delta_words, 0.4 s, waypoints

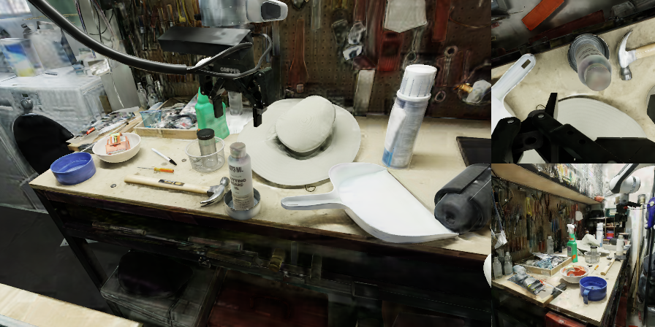R -29 227 482, 0 100 -1, -83 0 56, 88. Camera 453, -4 56 83, 100 6 0

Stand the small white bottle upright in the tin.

R left 4 up 2 away 1 cw 1
